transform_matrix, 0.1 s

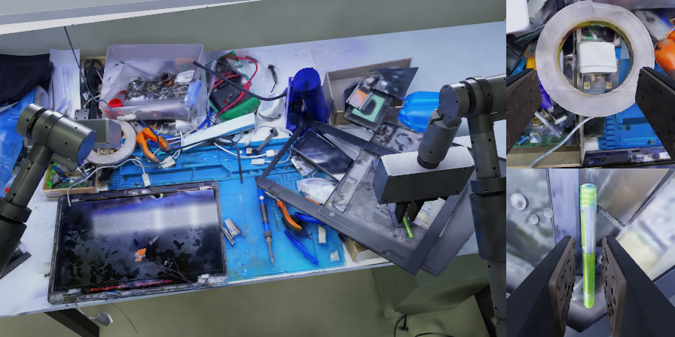R 378 -281 83, -13 0 -99, 0 -100 0, 16. L 627 311 83, 46 -5 -89, -10 -100 0, 65. Camera 39 61 912, 50 -7 -86, -14 -99 0
right matrix: 0.991 -0.003 -0.135 0.378 -0.003 -1.000 -0.002 -0.281 -0.135 0.003 -0.991 0.083; gripper: 0.016
left matrix: 0.882 -0.099 0.462 0.627 -0.087 -0.995 -0.046 0.311 0.464 0.001 -0.886 0.083; gripper: 0.065

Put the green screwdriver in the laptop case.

right matrix: 0.991 0.000 -0.134 0.378 0.000 -1.000 -0.001 -0.280 -0.134 0.001 -0.991 0.083; gripper: 0.019
left matrix: 0.884 -0.092 0.457 0.627 -0.083 -0.996 -0.041 0.313 0.459 -0.002 -0.888 0.081; gripper: 0.066
